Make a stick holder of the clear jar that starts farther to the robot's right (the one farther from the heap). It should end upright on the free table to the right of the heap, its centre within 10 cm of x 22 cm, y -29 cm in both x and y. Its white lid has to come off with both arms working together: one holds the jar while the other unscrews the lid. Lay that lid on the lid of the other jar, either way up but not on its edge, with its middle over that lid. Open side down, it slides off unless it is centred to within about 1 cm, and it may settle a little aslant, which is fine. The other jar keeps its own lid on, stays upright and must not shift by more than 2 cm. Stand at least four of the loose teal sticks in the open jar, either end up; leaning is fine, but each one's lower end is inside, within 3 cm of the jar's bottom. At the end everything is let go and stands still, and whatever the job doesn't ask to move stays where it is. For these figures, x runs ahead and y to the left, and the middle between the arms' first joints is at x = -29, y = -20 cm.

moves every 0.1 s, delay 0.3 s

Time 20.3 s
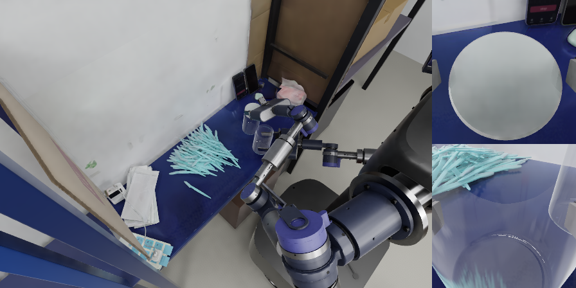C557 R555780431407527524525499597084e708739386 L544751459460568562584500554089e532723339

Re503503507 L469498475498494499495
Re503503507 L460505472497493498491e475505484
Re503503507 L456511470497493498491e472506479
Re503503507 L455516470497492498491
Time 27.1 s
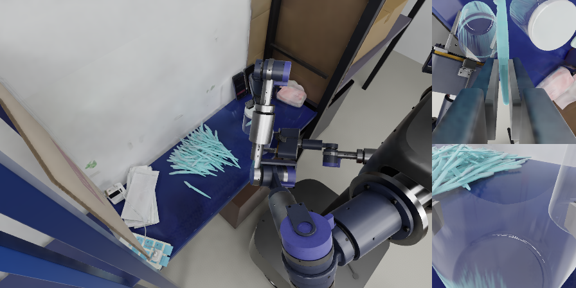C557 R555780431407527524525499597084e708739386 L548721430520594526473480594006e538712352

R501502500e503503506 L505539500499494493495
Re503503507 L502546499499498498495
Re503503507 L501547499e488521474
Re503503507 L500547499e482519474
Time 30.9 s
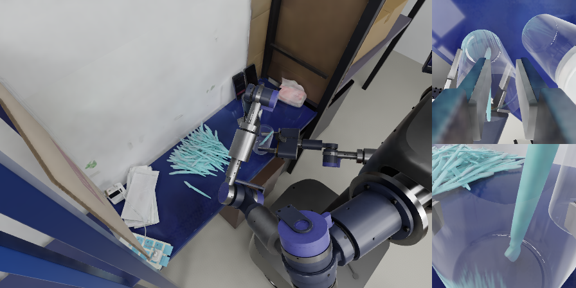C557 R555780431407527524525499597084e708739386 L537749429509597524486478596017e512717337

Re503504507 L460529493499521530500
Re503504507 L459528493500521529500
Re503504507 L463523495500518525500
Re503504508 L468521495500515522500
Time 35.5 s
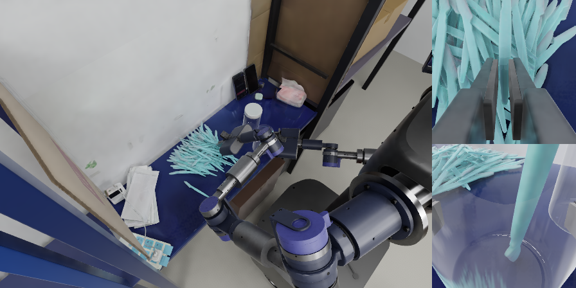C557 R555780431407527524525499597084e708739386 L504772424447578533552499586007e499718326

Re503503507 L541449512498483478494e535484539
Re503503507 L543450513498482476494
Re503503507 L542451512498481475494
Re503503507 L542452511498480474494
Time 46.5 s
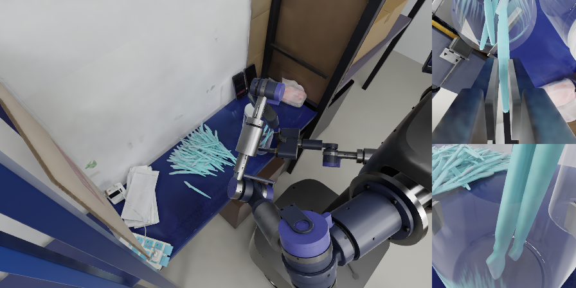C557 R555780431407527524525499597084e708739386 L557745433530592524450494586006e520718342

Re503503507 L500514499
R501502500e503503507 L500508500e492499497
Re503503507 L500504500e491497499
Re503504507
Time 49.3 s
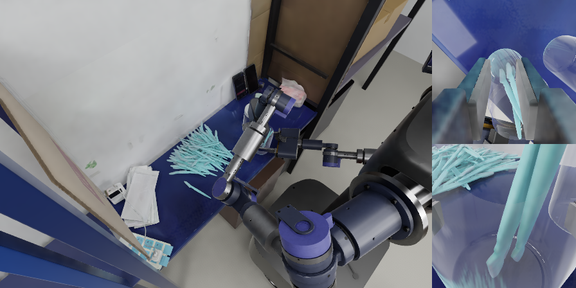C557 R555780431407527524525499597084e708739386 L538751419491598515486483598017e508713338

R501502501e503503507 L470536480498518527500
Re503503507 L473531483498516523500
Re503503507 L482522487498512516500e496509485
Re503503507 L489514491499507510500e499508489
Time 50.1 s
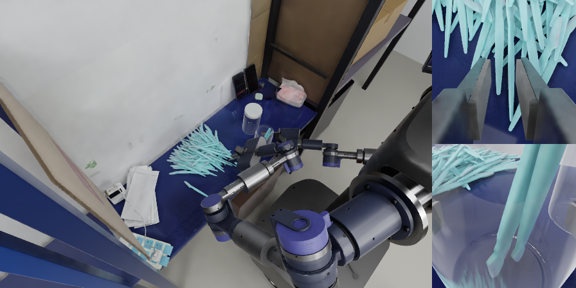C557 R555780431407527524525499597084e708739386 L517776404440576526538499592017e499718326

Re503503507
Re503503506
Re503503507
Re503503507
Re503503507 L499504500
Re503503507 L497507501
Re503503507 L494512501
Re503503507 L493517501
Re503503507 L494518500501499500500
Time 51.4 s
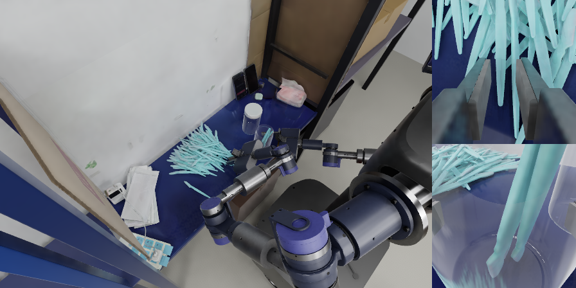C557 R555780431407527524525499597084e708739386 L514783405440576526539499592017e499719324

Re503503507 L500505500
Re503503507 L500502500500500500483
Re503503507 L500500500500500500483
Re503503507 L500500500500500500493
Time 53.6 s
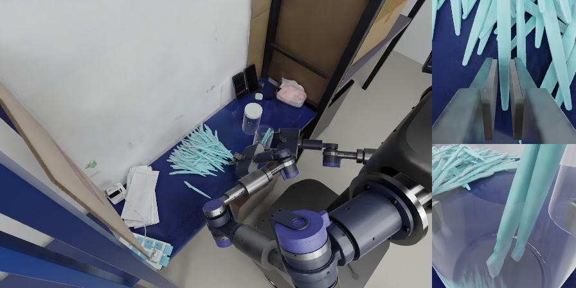C557 R555780431407527524525499597084e708739386 L517787403440576526538499592008e501721324

Re503503507 L520461507500494490493
Re503503507 L524453514501491484493e514497516
Re503503507 L528449520501490479493e518496519
Re503503507 L531447524501487475493
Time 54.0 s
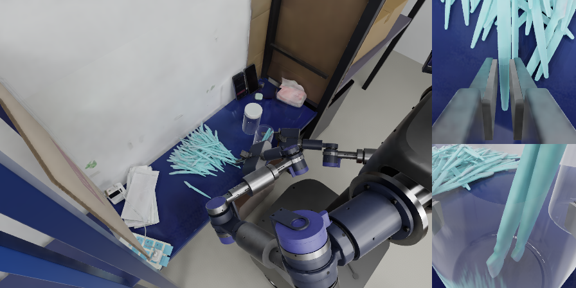C557 R555780431407527524525499597084e708739386 L524777401443579523535498594008e504720327

Re503503507 L530446527502486472493
Re503503507 L528447528502486471493
Re503503507 L527449529501485470493
Re503503507 L524449530502484469493
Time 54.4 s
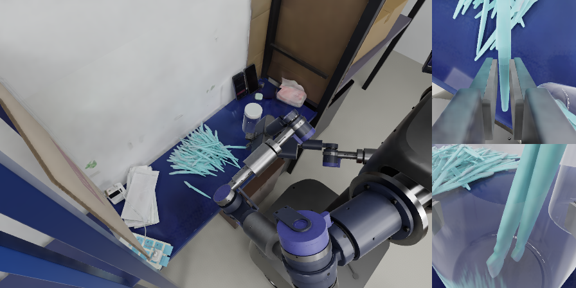C557 R555780431407527524525499597084e708739386 L536755411468593518516487598008e511717336

Re503503507 L524452529502483467493
R500502500e503503507 L522454528502483467493
Re503503507 L522466520502484468493
R501502500e503503507 L521478514502484468493
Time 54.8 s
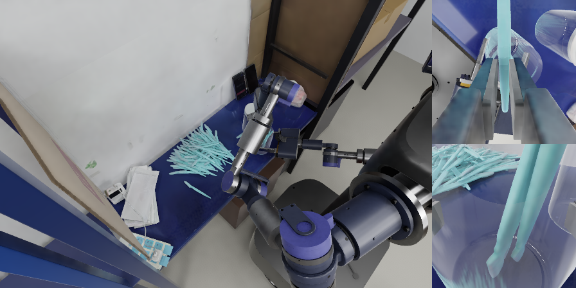C557 R555780431407527524525499597084e708739386 L547734423510598518484484597008e516712345

Re504503507 L517501506501487474493e498524478
Re503504507 L513518500500491480493e495529470
Re503504508 L505535497500495489493
Re503504508 L502543498500497495493
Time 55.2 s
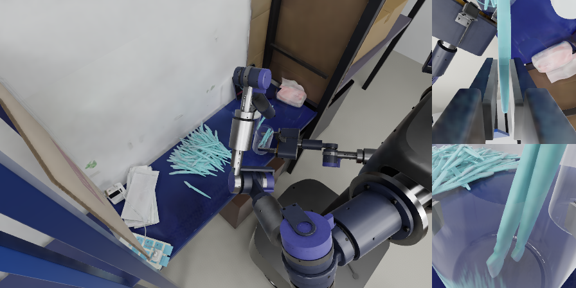C557 R555780431407527524525499597084e708738386 L556721431548583529456495589008e520714345

Re503504508 L501547499
Re503504508 L500548499e498515479
Re503504508 L500543499e496511481
Re503504508 L499537499
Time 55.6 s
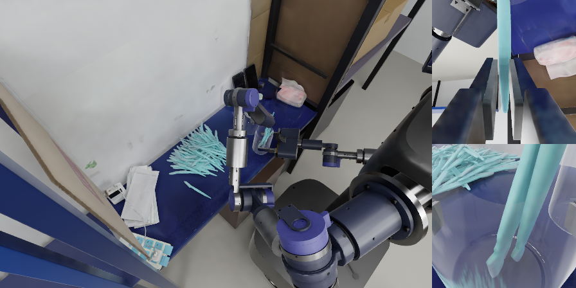C557 R555780431407527524525499597084e708738385 L559735431558574533449501586007e521725334

Re503504508 L500528499
Re503504508 L500521499
Re503504508 L500513499
Re503504508 L500508499
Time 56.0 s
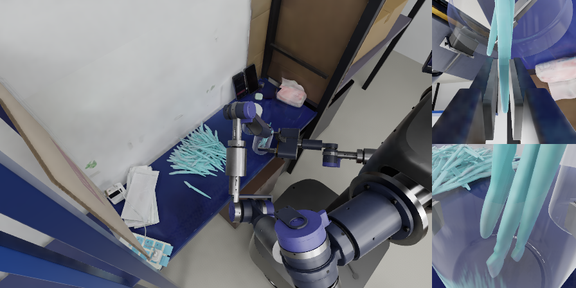C557 R555780431407527524525499597084e708738385 L559752431558574533449502586007e521730327

Re503504508 L500503500e493499498
Re504504508 Le492498499
Re503504508
R501502501e504504508
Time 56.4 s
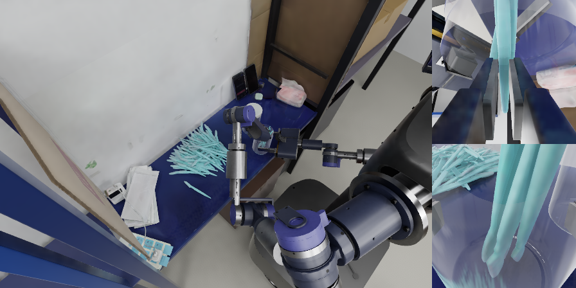C557 R555780431407527524525499597084e708738386 L559757431558574533449502586007e521731325

Re503504508
Re503503507
Re503503507
R501502500e503503507
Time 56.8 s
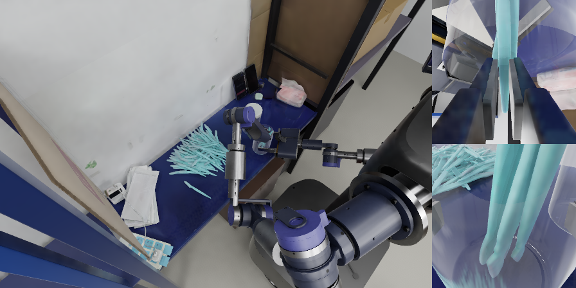C557 R555780431407527524525499597084e708739386 L559758431558575533449502586007e520731324

R501502500499500500514e503503507 L500501500500500501514
R501502500499500500507e503503507 L500500500500500500509
Re502503505
Re502502505
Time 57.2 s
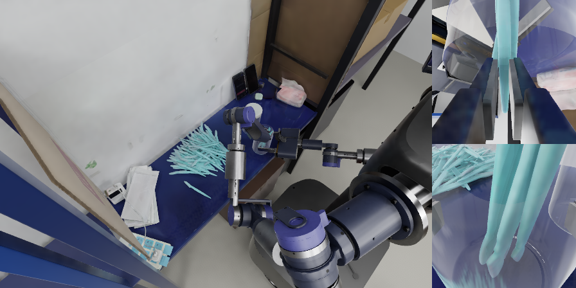C557 R555780431407527524525500597086e708739386 L559758431558575533449502586011e520731324

Re502503505
Re502503505
Re502503505
R501500500e503502505 L499497500
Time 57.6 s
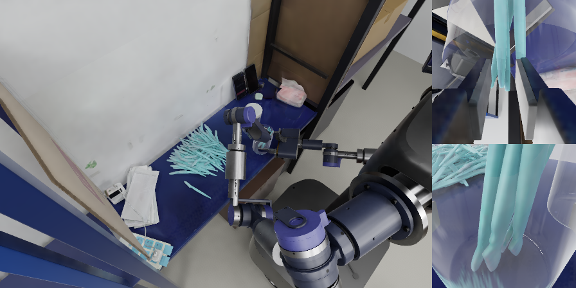C557 R555781431407528524525500597090e709739386 L559758431558575532449502586017e520731324

R503499499e505502504 L499493499
R508499498e509500502 L497486496
R511500497e512499500 L495480495
R518499495 L490476491500500501520
R524497493 L486474486500500501520
R531496491 L481476482500500500532
R535495490 L478480480500500500527
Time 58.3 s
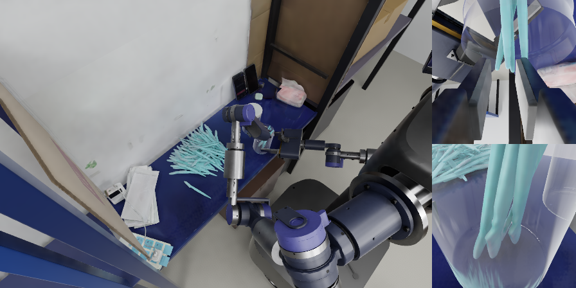C557 R560782431407529525526500597090e713737385 L557752429558575532449502586024e518730325

R532495491 L480484481500500500529
R528496492 L483487484500500500519
R520497494 L488492489500500500511
R512498496 L493495493500500500507
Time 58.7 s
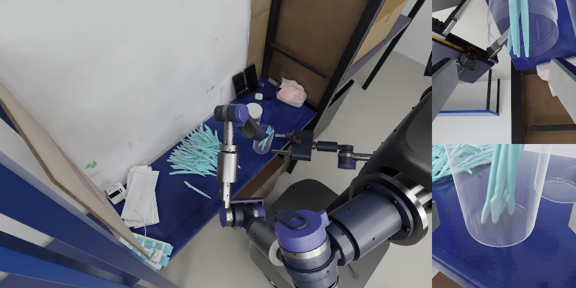C557 R572779428408529525526501596090e723733380 L550742421558575532449502586071e513729323

R505500498 L497498497
hold
hold
hold
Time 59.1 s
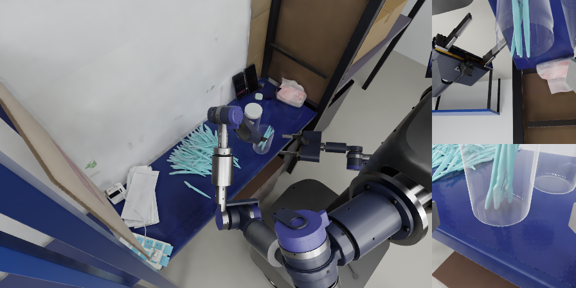C557 R579778426408529525526501596090e730729377 L545739417558575532449502586089e510729321

hold
hold
hold
hold
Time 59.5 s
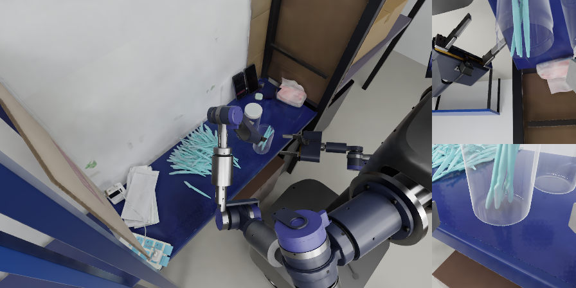C557 R580778426407529525526500597090e730729377 L545739417558575532449502586089e509729320

hold
hold
hold
hold
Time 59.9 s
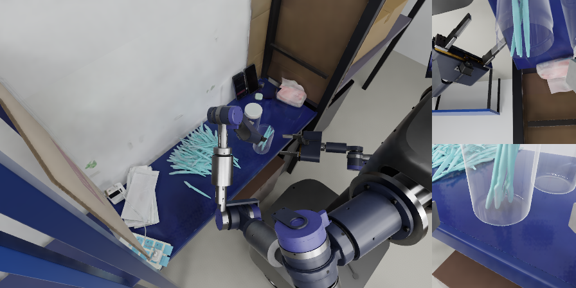C557 R580778425407529525526500597090e730729377 L545739417558575532449502586089e509729321

hold
hold
hold
hold
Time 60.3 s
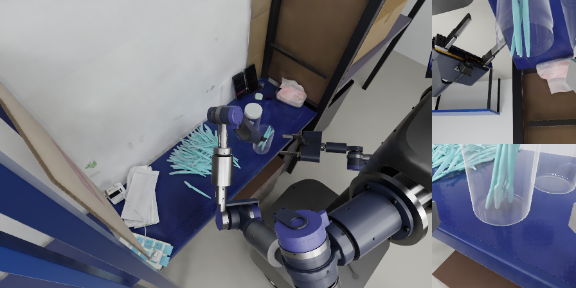C557 R580778425407529525526500597090e730729377 L545739417558575532449502586089e509729321

done
